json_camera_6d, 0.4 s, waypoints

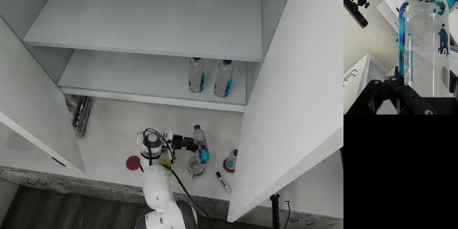R 165 161 1257, 99 12 7, -5 -20 98, 65. Camera 1408, -7 -50 -87
{"arm": {"position": [0.165, 0.161, 1.257], "rotation": [-0.131, 0.972, 0.196, -0.050, -0.203, 0.978], "gripper": 0.065}}

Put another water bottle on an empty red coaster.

{"arm": {"position": [0.163, 0.120, 1.321], "rotation": [-0.191, 0.733, 0.653, -0.027, -0.669, 0.743], "gripper": 0.025}}
